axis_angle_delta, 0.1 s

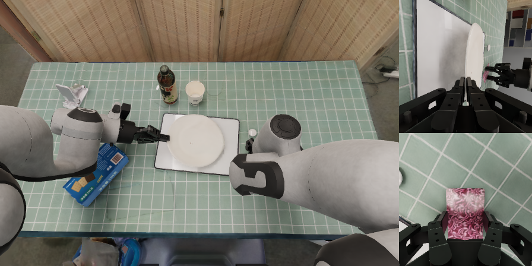R 440 -220 16, 0 0 -100, -85 -53 0, 51. L 516 102 69, 1 -88 -48, 0 -48 88, 3. Camera 224 -33 853, 37 1 -93, 0 -100 -2

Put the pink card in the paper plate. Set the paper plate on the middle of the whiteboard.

right gripper: 1.1
left position: 0.2 -0.9 -2.1; rotation: 1.00 0.02 0.08 5.2; gripper: 0.0
